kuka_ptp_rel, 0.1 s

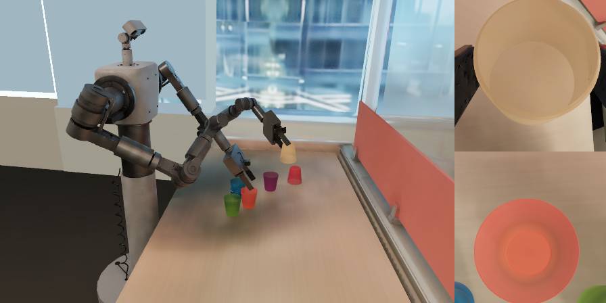R joints 150 -102 -141 -79 11 104 56, 531 -28 125, 57 -3 -82, -5 -100 0, 94. L joints -123 -86 126 -97 -32 61 -60, 690 102 253, 55 -67 -50, -1 -61 80, 61. Camera 568 -1498 808, -9 93 -34, 100 10 0

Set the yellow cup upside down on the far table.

R: GRIP(94.0)
L: PTP_REL {A1 -1.50, A2 -2.06, A3 2.22, A4 5.02, A5 2.34, A6 0.47, A7 2.84}
L: GRIP(43.7)
